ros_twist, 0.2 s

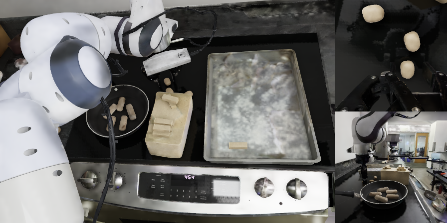R 721 47 19, -1 0 -100, -40 92 0, 46. Camera -4 -208 872, 56 22 -80, 14 -98 -17

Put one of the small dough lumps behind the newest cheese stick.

twist: {linear: {x: 0.000, y: -0.002, z: -0.002}, angular: {x: -0.01, y: 0.01, z: -0.01}}
gripper: {position: 0.007}
